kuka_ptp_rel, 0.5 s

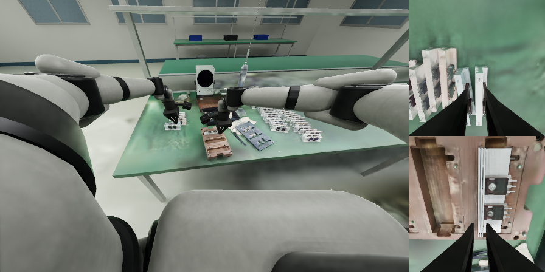R joints -71 27 -74 -94 1 46 -68, 506 -26 53, -1 5 -100, 98 19 0, 14. L joints -74 35 -75 -62 12 14 -67, 590 222 59, 2 -13 -99, -100 -1 -2, 19. Torso joints 480. Base. Camera 62 59 475, 70 0 -72, 0 -100 0

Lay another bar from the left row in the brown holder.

R: GRIP(15.7)
L: PTP_REL {A1 3.24, A2 3.87, A3 4.24, A4 5.00, A5 0.30, A6 -10.32, A7 -1.91}
L: GRIP(19.8)
